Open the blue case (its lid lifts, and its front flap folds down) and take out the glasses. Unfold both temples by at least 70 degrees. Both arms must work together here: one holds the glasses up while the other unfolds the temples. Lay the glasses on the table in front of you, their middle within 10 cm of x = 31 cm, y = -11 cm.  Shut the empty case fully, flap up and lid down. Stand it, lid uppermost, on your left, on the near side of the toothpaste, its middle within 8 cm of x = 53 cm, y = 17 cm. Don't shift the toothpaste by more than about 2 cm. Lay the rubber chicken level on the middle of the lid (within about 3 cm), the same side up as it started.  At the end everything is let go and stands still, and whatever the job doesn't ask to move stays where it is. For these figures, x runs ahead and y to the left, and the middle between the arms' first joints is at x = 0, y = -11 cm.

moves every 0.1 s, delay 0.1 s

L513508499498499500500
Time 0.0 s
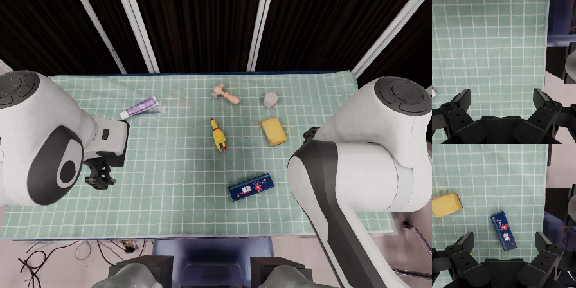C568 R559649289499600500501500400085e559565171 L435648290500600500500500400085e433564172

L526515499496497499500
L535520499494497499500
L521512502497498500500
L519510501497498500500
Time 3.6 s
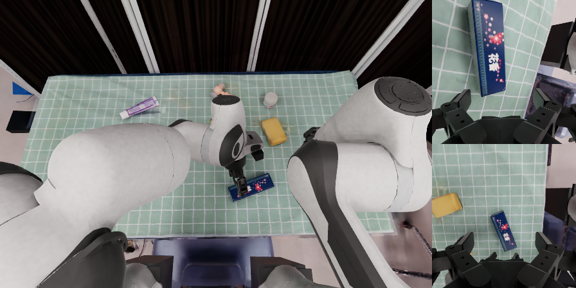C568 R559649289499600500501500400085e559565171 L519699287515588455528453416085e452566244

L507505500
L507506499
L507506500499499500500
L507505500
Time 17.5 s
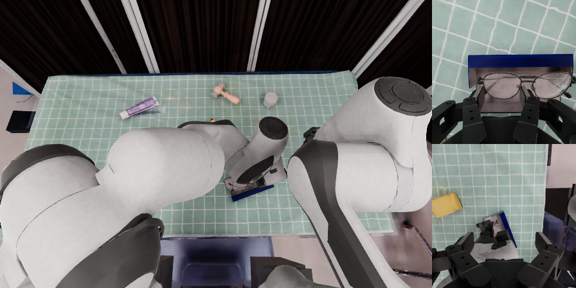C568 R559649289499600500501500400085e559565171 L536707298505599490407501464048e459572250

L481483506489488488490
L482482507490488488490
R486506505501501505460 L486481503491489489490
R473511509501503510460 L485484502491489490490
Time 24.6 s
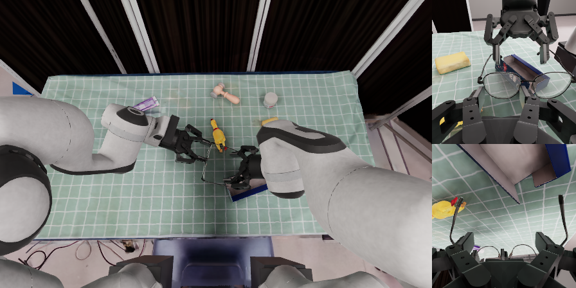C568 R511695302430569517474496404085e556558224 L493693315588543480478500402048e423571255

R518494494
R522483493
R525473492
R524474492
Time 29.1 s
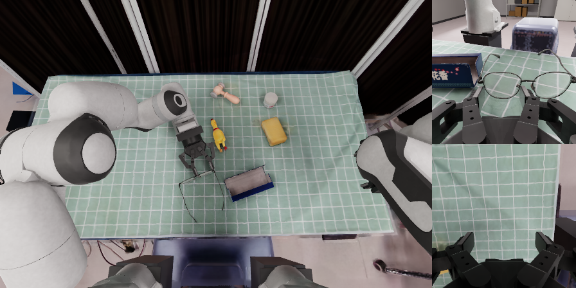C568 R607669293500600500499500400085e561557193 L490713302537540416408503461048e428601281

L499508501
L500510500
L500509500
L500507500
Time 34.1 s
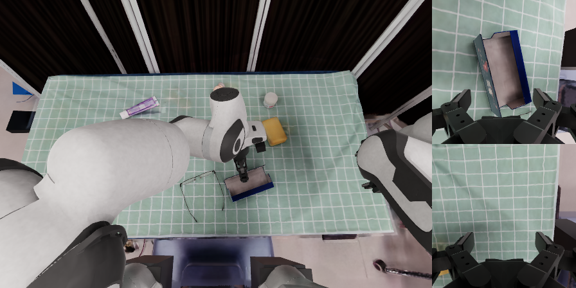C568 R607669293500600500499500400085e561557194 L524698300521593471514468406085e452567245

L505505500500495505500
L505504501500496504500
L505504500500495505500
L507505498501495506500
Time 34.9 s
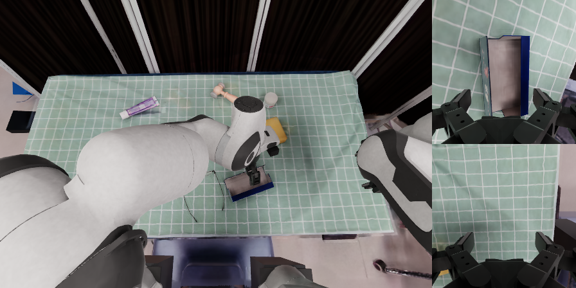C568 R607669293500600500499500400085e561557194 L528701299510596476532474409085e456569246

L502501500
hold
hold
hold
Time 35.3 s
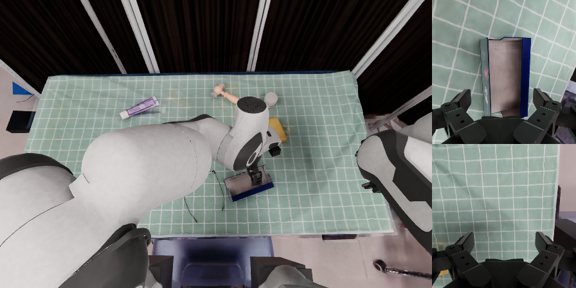C568 R607669293500600500499500400085e561557194 L528702299509597476533474409085e457569247

hold
hold
hold
hold
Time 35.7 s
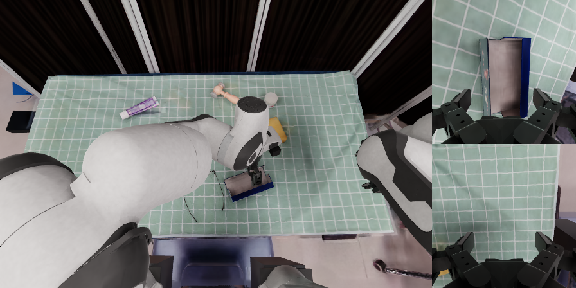C568 R607669293500600500499500400085e561557194 L529702299509596475533474409085e457570247

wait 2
L500508498
L500516496
L501522496
L502521496
L502518496
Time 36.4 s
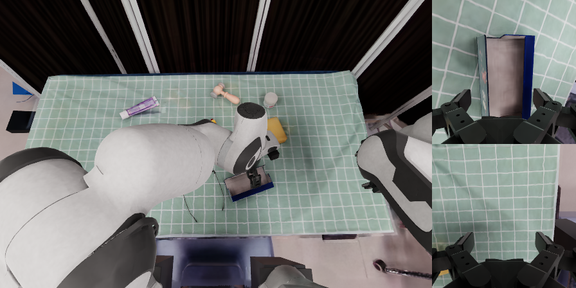C568 R607669293500600500499500400085e561557194 L529708297509596475533473410085e459572250

L501518496
L502511493
L503503491
L504490490
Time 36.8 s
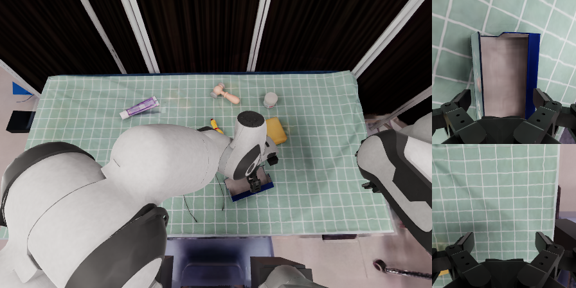C568 R607669293500600500499500400085e561557194 L530714295509596475533473410085e460574252

L503484490
L502483487
L504486483
L505492481
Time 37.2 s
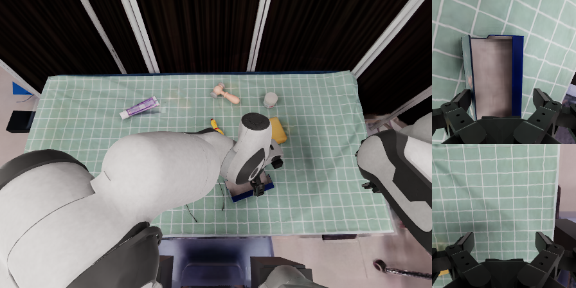C568 R607669293500600500499500400085e561557194 L532709291509596475533474409085e460571248

L506496482
L504501484
L504504485
L503506488
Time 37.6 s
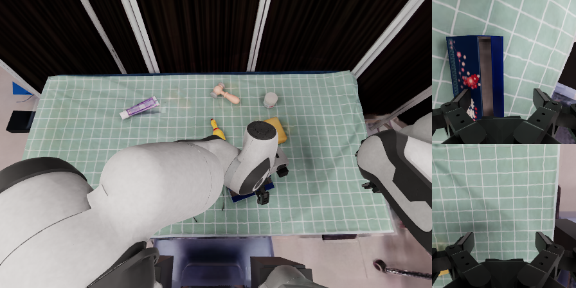C568 R607669293500600500499500400085e561557194 L534708284509596475533474409085e460569244

L502506492
L498503505507499502500
L495501515513499504500
L493501518517500506500
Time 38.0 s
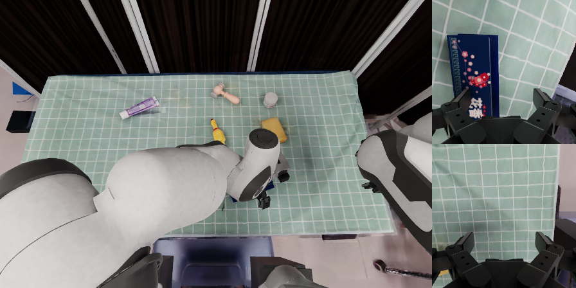C568 R607669293500600500499500400085e561557194 L534709283507598481534479408085e461569243

L492504516515500506500
L495504511509500503500
L497508506504500501500
L498510504503500501500
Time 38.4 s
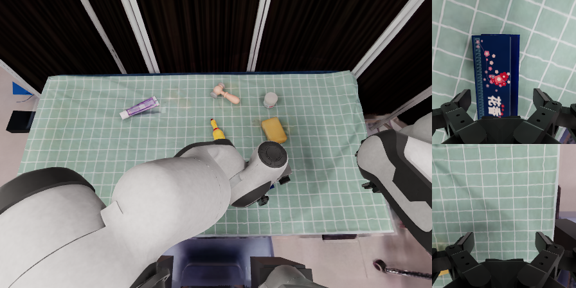C568 R607669293500600500499500400085e561557194 L532711288501600497535497406085e463569241

L498512504503500501500
L500509502
L500506502
L500506502
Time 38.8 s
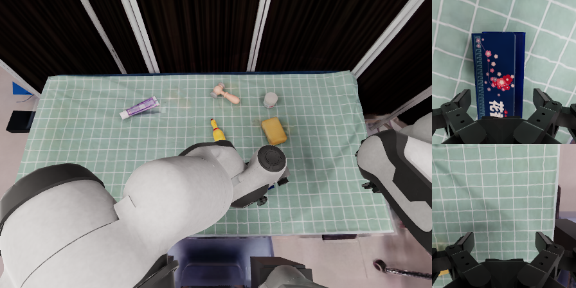C568 R607669293500600500499500400085e561557194 L532714289500600499535500406085e465570242

L500508501
L500508500
L500505501
L501502501501500500460
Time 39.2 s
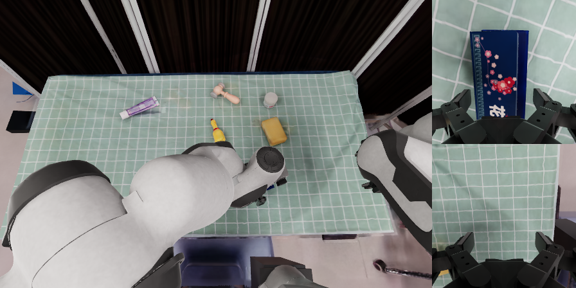C568 R607669293500600500499500400085e561557194 L532718289500600499535499406085e466572244

L501500501501500500460
L500499501500500500460
L499500501500500500460
L499500501500500500460
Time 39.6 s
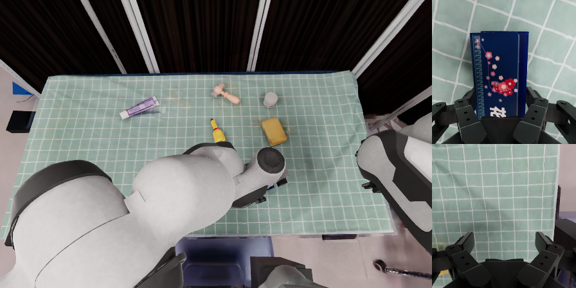C568 R607669293500600500499500400085e561557194 L532718289500600500535500406059e467572244

L500500499500500500460
L500500499500500500460
L500500499500500500460
L500500499500500500460
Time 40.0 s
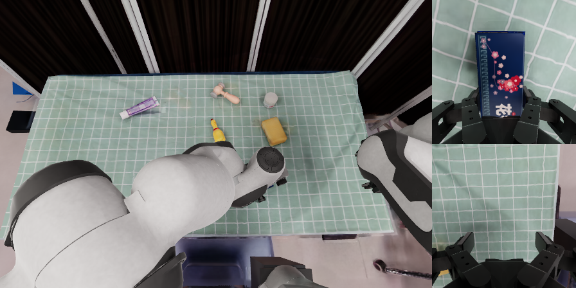C568 R607669293500600500499500400085e561557194 L532718290500600500535500406050e467572244

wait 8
L497485502
L494471503
L493459504
L495473503
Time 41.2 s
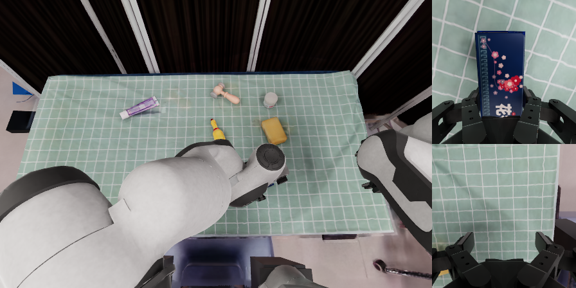C568 R607669293500600500499500400085e561557194 L530710290500600500535500406050e464569241

L489483506
L481484511
L474475515500501499490
L471481514
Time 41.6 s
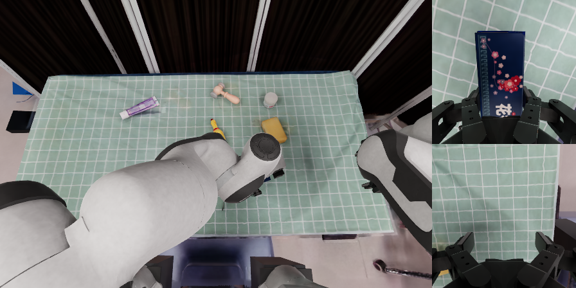C568 R607669293500600500499500400085e561557194 L525702293500600500535500406050e458564236

L470495513
L468503517
L481500514
L481497512
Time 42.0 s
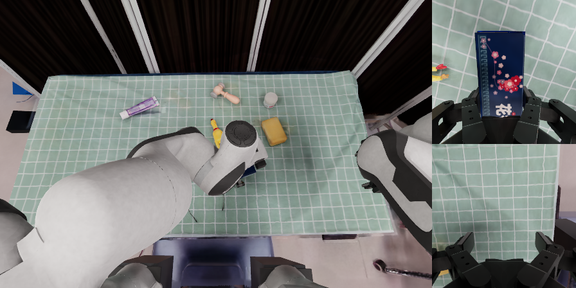C568 R607669293500600500499500400085e561557194 L512700299500600499534499406050e452562233

L477498512
L465499518500501500490
L476498514
R488503506500504500491 L482498511
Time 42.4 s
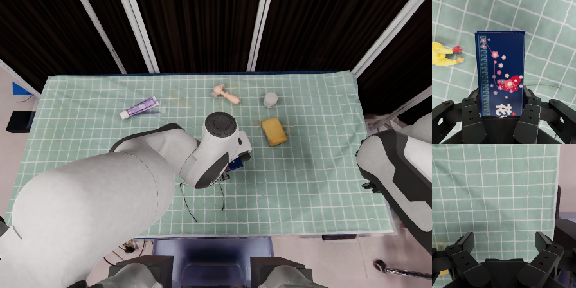C568 R607669293500600500499500400085e561557194 L501699304500600499534499406050e449561232

R477506513500508500491 L479498512
R468509518500509500494 L466498519
R481507511500506500500 L475498514
R483505509500506500500 L481498511
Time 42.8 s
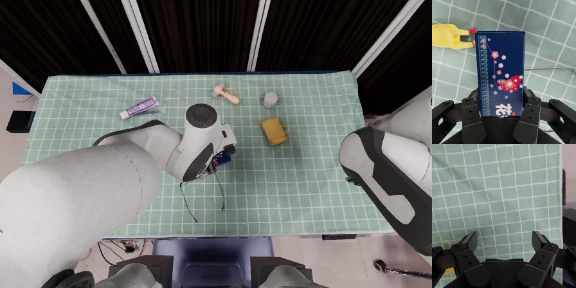C568 R599671297500600500490500401076e561557196 L492699308500600499533499406050e447561233

R479506512501508500500 L479499512501501500490
R469509517501508500500 L466499519
R480507511500506500500 L476499514
R484505510500506501500 L481498511
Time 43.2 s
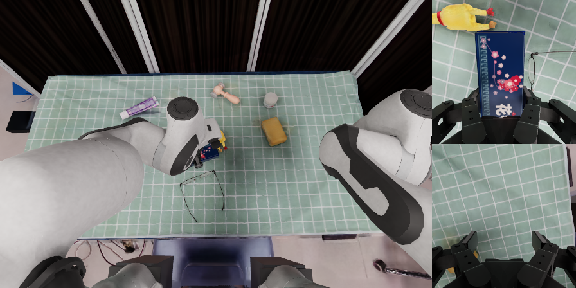C568 R589674302501600500479500402076e560556200 L480699314500600500533500406050e444560233

R479505513500508501500 L478498513
R469509517500509500500 L465498519500501500490
R479507512500506499500 L476499514
R484504510501506500500 L483499512
